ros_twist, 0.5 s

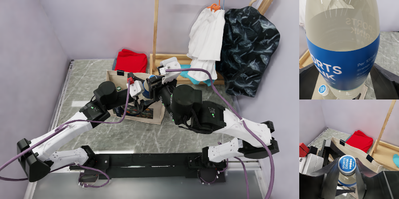R 188 -11 496, 90 43 -3, 43 -90 3, 30. L 222 -5 369, 38 -92 0, -90 -37 -23, 87. Camera -175 13 970, 51 -2 -86, -1 -100 2

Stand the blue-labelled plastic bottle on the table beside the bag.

right_twist: {linear: {x: 0.000, y: 0.003, z: -0.002}, angular: {x: -0.01, y: 0.00, z: 0.01}}
right_gripper: {position: 0.000}
left_twist: {linear: {x: 0.000, y: -0.001, z: 0.000}, angular: {x: 0.00, y: 0.00, z: 0.01}}
left_gripper: {position: 0.035}
